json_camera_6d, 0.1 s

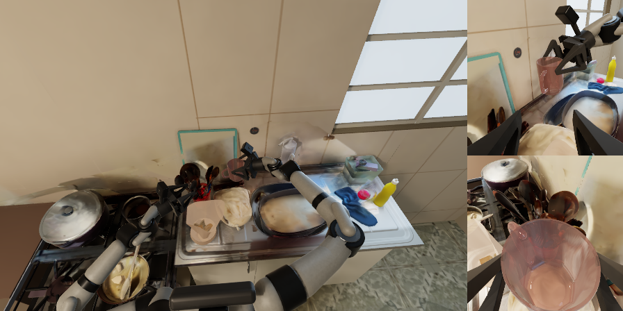R 13 48 982, -86 11 51, 31 -68 66, 72. L -169 131 857, 75 -49 45, 66 52 -53, 47. Camera 1221, -2 -71 -71
{"right": {"position": [0.013, 0.048, 0.982], "rotation": [-0.417, -0.723, -0.550, 0.306, -0.682, 0.664], "gripper": 0.072}, "left": {"position": [-0.169, 0.131, 0.857], "rotation": [-0.028, -0.694, -0.720, 0.665, 0.525, -0.532], "gripper": 0.047}}

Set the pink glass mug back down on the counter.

{"right": {"position": [0.030, 0.051, 1.006], "rotation": [-0.400, -0.755, -0.520, 0.417, -0.655, 0.630], "gripper": 0.031}, "left": {"position": [-0.170, 0.134, 0.857], "rotation": [-0.018, -0.701, -0.713, 0.662, 0.526, -0.534], "gripper": 0.048}}
